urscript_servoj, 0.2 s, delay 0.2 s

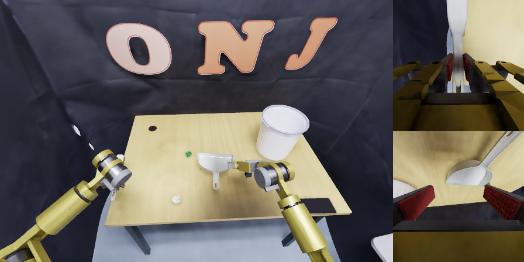R joints -86 112 -108 90 -18 -59 9, 608 -207 157, 63 22 -75, -19 97 14, 83. L joints -103 -89 132 -94 12 101 -46, 488 367 138, 24 25 -94, 14 -96 -23, 18. Torso joints 402. Base. Camera 58 -1 921, 71 0 -70, 0 -100 0
servoj([-1.5043, 1.9518, -1.8906, 1.5723, -0.3096, -1.0263, 0.1546]) # right
rq_move(0) # right
servoj([-1.7899, -1.5607, 2.3098, -1.6320, 0.2089, 1.7708, -0.7961]) # left
rq_move(199) # left
set_torso([0.402])
set_base([0.000, 0.000, 0.0000])

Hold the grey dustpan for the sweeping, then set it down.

servoj([-1.4154, 1.9263, -2.1416, 1.4081, -0.3521, -1.1350, 0.5423]) # right
rq_move(255) # left
set_base([0.000, 0.000, 0.0002])
